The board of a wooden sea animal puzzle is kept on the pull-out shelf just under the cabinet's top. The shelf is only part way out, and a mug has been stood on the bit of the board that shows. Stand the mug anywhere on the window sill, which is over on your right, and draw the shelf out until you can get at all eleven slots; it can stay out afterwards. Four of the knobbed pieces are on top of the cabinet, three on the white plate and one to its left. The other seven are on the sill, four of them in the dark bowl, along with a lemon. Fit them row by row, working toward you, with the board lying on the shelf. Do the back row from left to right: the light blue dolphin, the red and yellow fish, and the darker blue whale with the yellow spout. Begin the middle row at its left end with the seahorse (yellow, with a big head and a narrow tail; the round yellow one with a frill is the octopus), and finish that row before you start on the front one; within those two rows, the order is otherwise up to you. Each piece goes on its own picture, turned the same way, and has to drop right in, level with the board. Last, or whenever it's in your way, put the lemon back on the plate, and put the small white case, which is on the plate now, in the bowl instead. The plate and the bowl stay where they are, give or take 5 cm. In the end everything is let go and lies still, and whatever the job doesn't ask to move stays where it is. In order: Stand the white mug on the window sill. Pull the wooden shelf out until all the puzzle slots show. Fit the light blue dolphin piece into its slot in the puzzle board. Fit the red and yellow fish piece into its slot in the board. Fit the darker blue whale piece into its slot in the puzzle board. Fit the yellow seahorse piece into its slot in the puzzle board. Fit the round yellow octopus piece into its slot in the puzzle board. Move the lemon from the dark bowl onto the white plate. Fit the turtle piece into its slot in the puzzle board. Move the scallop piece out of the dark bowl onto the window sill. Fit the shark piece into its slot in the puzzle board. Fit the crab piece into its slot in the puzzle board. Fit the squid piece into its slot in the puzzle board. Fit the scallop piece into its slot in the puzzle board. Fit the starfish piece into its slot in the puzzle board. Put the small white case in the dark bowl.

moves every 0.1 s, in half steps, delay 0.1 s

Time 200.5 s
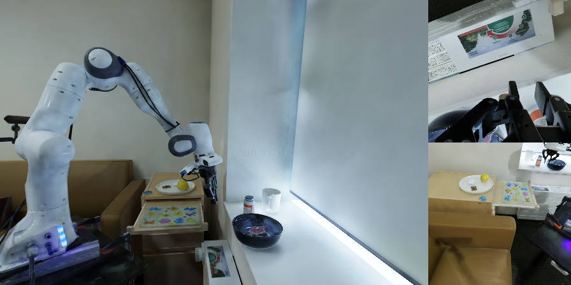C507 R507589465521598502536490593027e401458452

R637478400513576496500
R636506404513570496500
R638530410511564495500
R622554424508552497500
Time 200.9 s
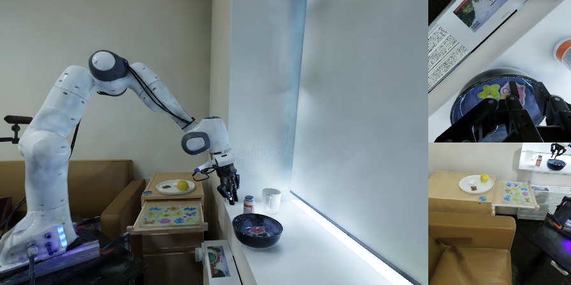C507 R524585450526596502562481576027e408462450

R607568442508544499500
R577572470506530501500
R554568491504520503500
R533546507502512502500
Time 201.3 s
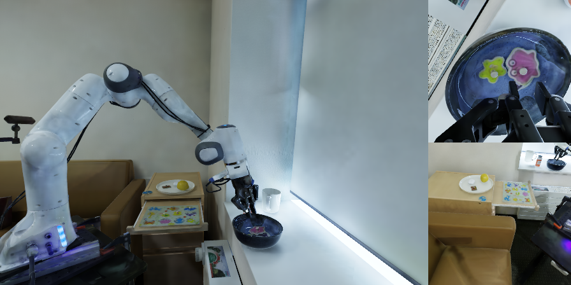C507 R538594439529596500576477561027e420473451

R520524513502508502500
R514508512502506502500
R509500509
R505498505
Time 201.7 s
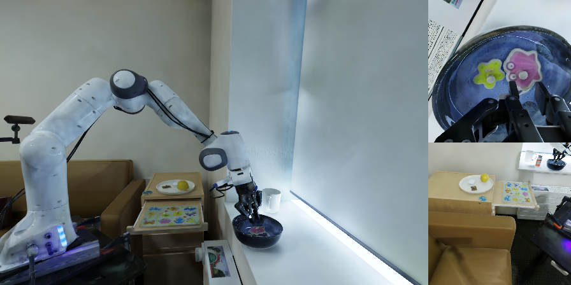C507 R541597440529596499577477560027e423477452

R503500505
R502502502
hold
hold
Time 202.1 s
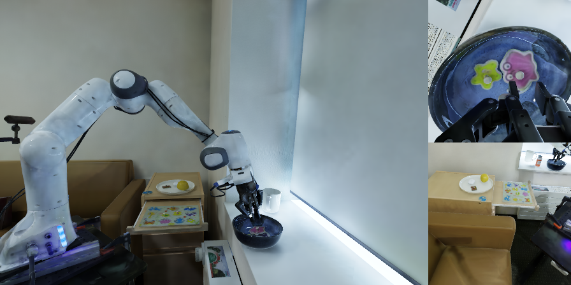C507 R541597441528596500578477558027e423477452

hold
hold
hold
hold
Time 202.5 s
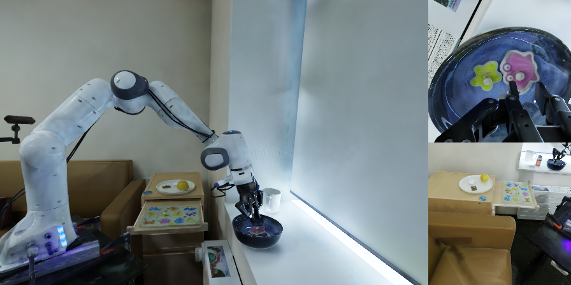C507 R541598441528596500579477558027e423478452

hold
R500510500
R502520500
R504530503
R508538503
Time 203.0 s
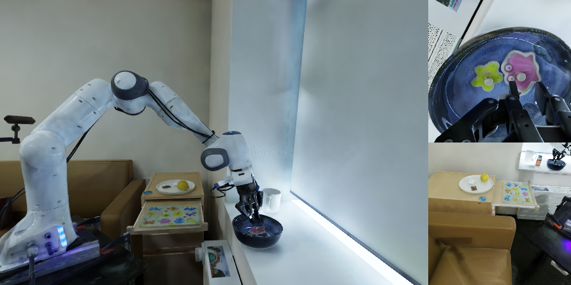C507 R541599440527596500579478558027e423478452

R512536504
R514532502
R516526502
R516520504
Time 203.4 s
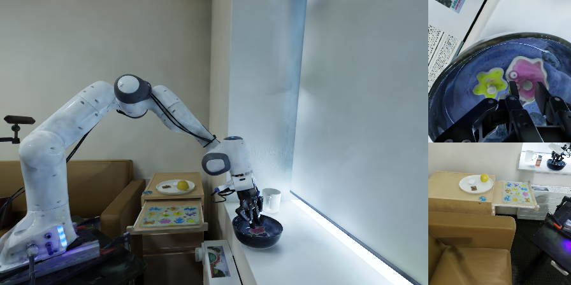C507 R541604440525597499579480558027e426482453

R515516506
R513512506
R511508506
R509506505
